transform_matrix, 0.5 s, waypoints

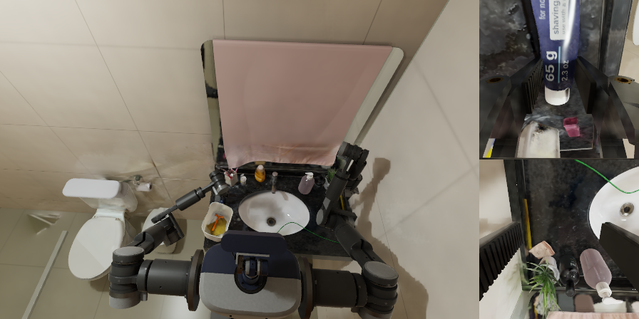R 452 -425 233, -3 -2 -100, -2 100 -2, 75. L 518 173 16, 13 -1 -99, 13 99 1, 31. Camera -152 24 1383, 57 3 -82, 6 -100 0
right matrix: -0.999 -0.021 -0.031 0.452 -0.020 1.000 -0.017 -0.425 0.032 -0.016 -0.999 0.233; gripper: 0.075
left matrix: -0.983 0.132 0.126 0.518 0.132 0.991 -0.009 0.173 -0.127 0.008 -0.992 0.016; gripper: 0.031

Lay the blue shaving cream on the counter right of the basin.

right matrix: -0.999 -0.023 -0.031 0.452 -0.023 1.000 -0.022 -0.427 0.032 -0.021 -0.999 0.233
left matrix: -0.920 0.364 0.143 0.544 0.361 0.931 -0.052 0.138 -0.152 0.004 -0.988 0.023; gripper: 0.000
